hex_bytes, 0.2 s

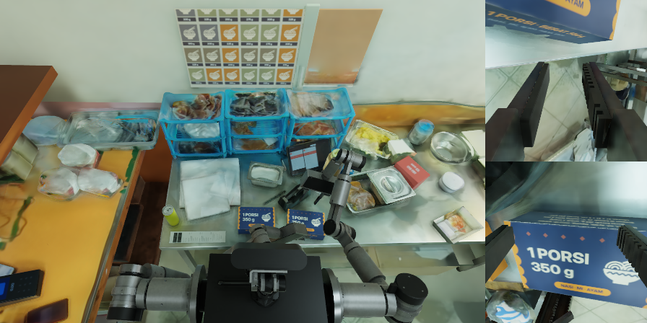R 287 1172 566, -26 95 -16, 96 23 -16, 65. L 256 1208 401, 72 69 12, 69 -73 6, 21. Camera 1284, -1 83 56, 100 1 0

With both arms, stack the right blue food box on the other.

80C80A8657F37E57DC4DC7FA7D6825800800800C35
